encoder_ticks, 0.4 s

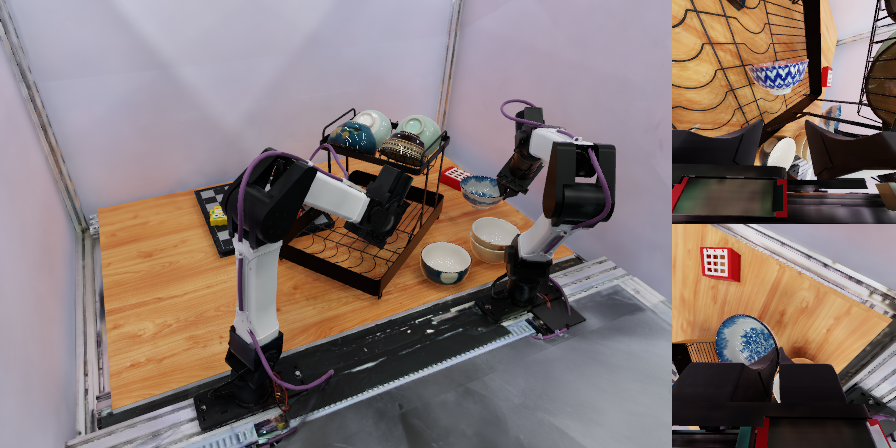R joints -30 58 42 -36 4 35, 229 -430 125, 49 -37 -79, -84 -46 -30, 4. L joints -67 98 59 -1 -34 -86, 240 -96 124, 76 -37 -54, 22 -64 73, 68. Camera -548 381 775, 74 -33 -58, -40 -92 0
1703,2705,2527,1633,2097,2446,4,1284,3162,2724,2033,1659,1072,68

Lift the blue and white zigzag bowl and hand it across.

1708,2741,2485,1731,2148,2490,0,1288,3213,2739,2056,1644,1021,68
